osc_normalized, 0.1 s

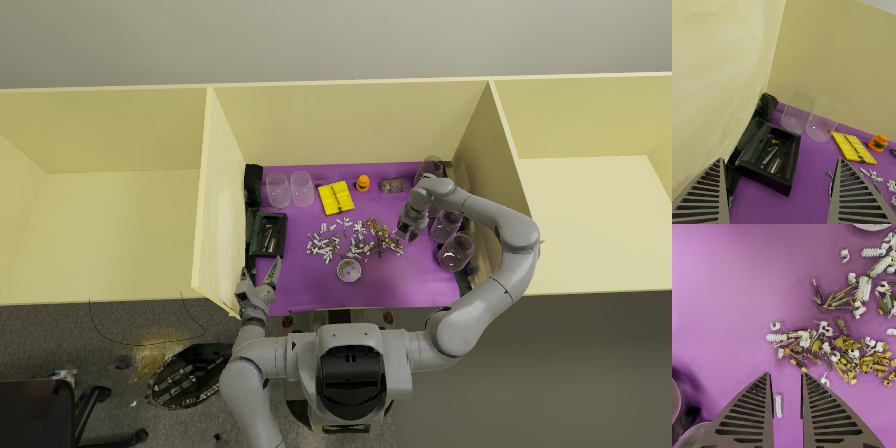R 486 -266 48, 0 0 -100, 61 79 1, 33. L 348 265 157, 92 1 -39, 14 -94 30, 119. Camera -121 33 1352, 46 -2 -89, -4 -100 0

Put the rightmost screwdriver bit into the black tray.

[-0.003, -0.022, -0.007, 0.000, 0.005, -0.001, 0.43, 0.000, 0.000, 0.000, 0.000, 0.000, 0.000, -0.98]
